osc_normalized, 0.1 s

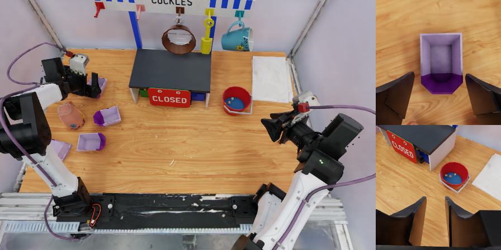R 218 -290 263, 83 51 -23, 52 -85 2, 29. L 473 365 60, 73 -21 -65, -28 -96 -1, 84. Camera -112 -39 855, 46 -1 -89, 0 -100 2

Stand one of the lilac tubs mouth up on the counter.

[0.000, 0.000, 0.000, 0.000, 0.000, 0.000, 0.30, 0.000, 0.000, 0.000, -0.002, 0.003, 0.003, -0.99]
